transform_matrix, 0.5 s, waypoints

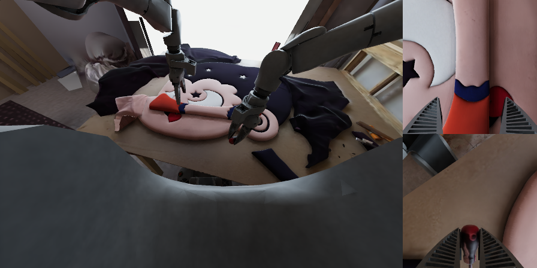R 92 -130 79, -15 20 -97, 80 60 0, 31. L 375 148 124, 0 1 -100, -98 19 0, 108. Base. Head 0 54. Camera -227 27 557, 60 0 -80, 0 -100 0
right matrix: -0.579 0.802 -0.146 0.092 0.776 0.597 0.204 -0.130 0.250 0.005 -0.968 0.079; gripper: 0.031
left matrix: -0.188 -0.982 0.001 0.375 -0.982 0.188 0.012 0.148 -0.012 0.001 -1.000 0.124; gripper: 0.108
base: 0.000 0.000 0.000
head: -0.001 0.939

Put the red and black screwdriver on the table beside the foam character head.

right matrix: -0.575 0.805 -0.143 0.061 0.778 0.593 0.208 0.066 0.252 0.008 -0.968 0.061; gripper: 0.000
left matrix: -0.188 -0.982 0.001 0.375 -0.982 0.188 0.012 0.148 -0.012 0.002 -1.000 0.124
